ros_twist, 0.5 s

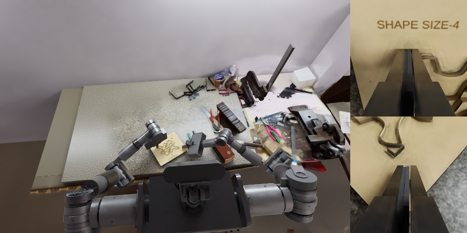R 417 -22 37, 24 68 -70, 94 -34 -1, 0. L 434 158 38, -1 -2 -100, 47 -88 1, 0. Camera -95 45 1246, 53 -2 -85, -7 -100 -2

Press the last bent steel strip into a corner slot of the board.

right_twist: {linear: {x: 0.000, y: 0.000, z: 0.000}, angular: {x: 0.00, y: 0.00, z: 0.00}}
right_gripper: {position: 0.000}
left_twist: {linear: {x: 0.071, y: 0.046, z: 0.057}, angular: {x: 0.01, y: -0.01, z: 0.33}}
left_gripper: {position: 0.035}
